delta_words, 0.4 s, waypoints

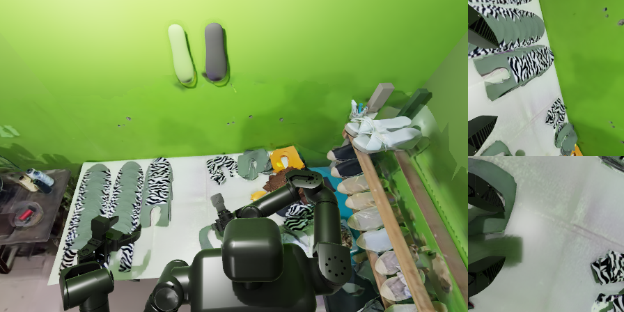R -61 1185 383, -17 94 31, 90 1 44, 68. L -415 996 329, 25 59 77, 95 2 -32, 94. Camera 1233, -1 84 54, 100 1 0

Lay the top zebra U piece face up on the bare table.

R right 81 up 12 away 204 tipaway 10 cw 3 tipleft 1 open 1
